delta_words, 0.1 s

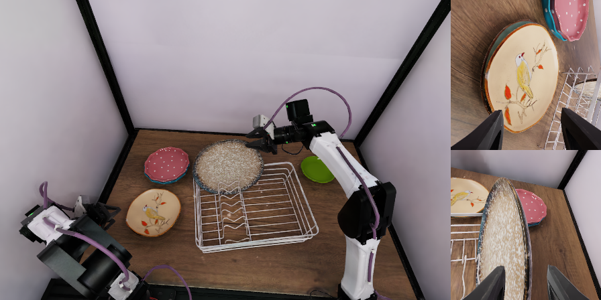R 95 580 569, -87 44 20, 10 -25 96, 31. L -350 730 361, 43 65 63, 49 -75 44, 44. Camera 859, 2 74 67, 100 -2 0

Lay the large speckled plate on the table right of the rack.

R left 6 down 18 away 7 tipnear 1 cw 1 close 1 L right 0 open 1
